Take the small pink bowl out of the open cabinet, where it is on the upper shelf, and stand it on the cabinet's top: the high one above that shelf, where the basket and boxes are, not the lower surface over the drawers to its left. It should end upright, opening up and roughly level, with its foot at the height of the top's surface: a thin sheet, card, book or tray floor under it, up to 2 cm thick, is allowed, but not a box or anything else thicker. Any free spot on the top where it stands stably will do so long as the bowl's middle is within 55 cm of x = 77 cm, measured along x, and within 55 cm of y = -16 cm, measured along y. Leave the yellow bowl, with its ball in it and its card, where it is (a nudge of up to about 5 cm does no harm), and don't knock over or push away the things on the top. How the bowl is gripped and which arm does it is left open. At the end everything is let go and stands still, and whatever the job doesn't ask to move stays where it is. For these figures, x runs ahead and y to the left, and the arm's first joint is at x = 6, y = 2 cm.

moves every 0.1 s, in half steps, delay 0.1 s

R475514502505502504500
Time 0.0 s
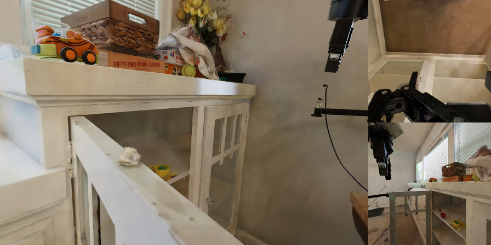C510 R587487370498599514439510422088e682415287

R451528502507504510500
R413550502509506513500
R386566499511508514500
R369578498510508516500
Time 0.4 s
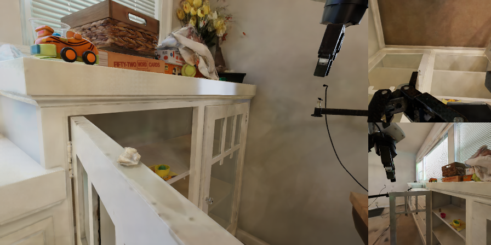C510 R577492371492598519437510423088e678411290

R362582499509510515500
R359584502507510514500
R358584503507510514500
R355584504508510512500
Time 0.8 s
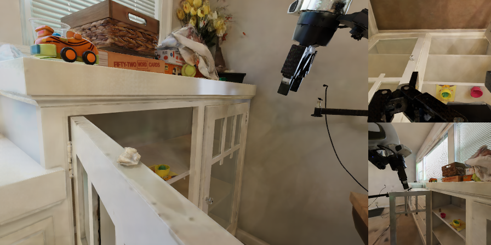C510 R560502370485596525435509425088e666403296

R355582511509510513500
R354580517510510511500
R352582521509510513500
R349582519509510515500
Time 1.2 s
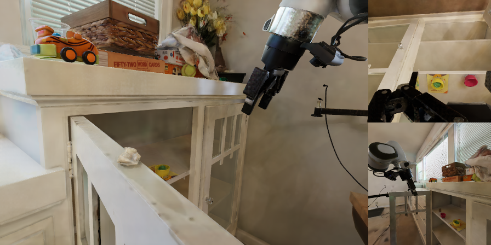C510 R538515370478592533431510429088e642396307

R352580516507508514500
R382560512502506514500
R382556512500506515500
R408536513500506513500
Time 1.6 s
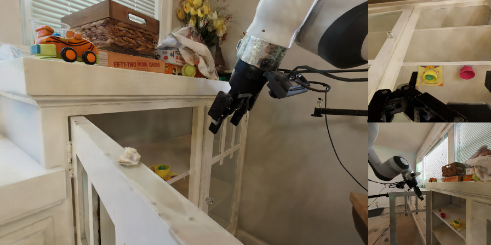C510 R522526371474589538429509430088e623397321

R394546516502508514500
R382560523507510514500
R364574528510510516500
R355590535510510516500
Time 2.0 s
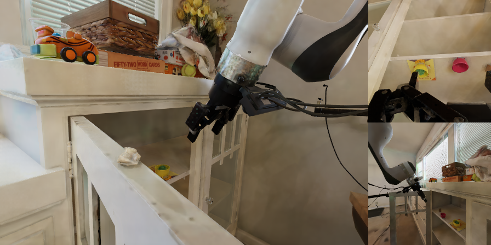C510 R509532372469585542427507432088e612403337

R352602540510510518500
R358610552510510518500
R363614559511510518500
R381608564512510517500
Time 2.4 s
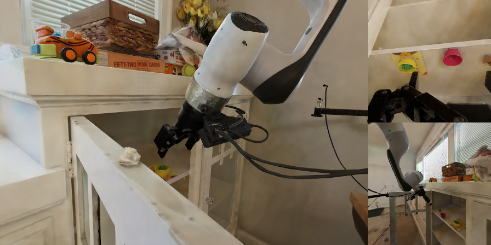C510 R493544376465581546424504435088e600414351

R394600564514510517500
R417578557513510519500
R433558551515510520500
R455532537513506515500
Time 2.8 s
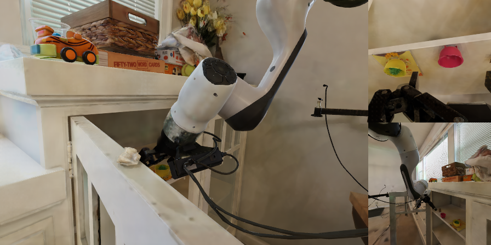C510 R480560384461575552421501439088e588429360

R470510524508504510500
R477496516507502508500
R483490512506502505500
R488490512506502505500
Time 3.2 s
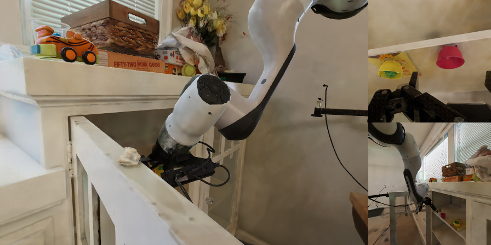C510 R477563386459573554420500440088e585433361

R491492511505502502500
R492494507
R496496505
R498498504
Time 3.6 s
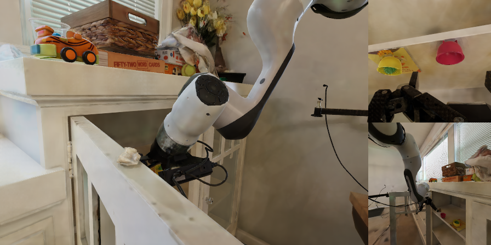C510 R476562387458572556420500440088e584433361

hold
hold
hold
hold
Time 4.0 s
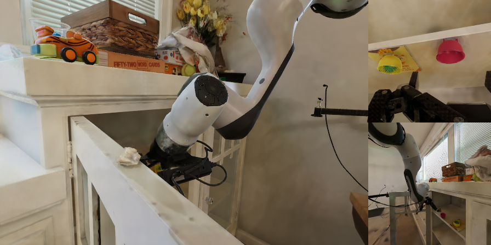C510 R476562388458572556420500440088e584434360

hold
R487516509
R471532520
R454552534
R442570542
R437582546
R436588550
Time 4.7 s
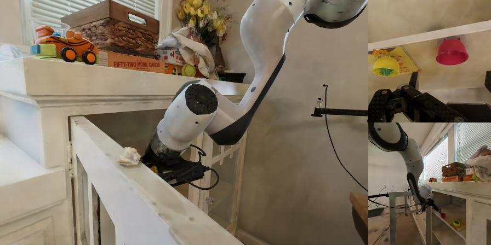C510 R470568393459571557419500442088e580442363

R443578544
R450566539498494499500
R460548526498492499500
R466534517498492499500
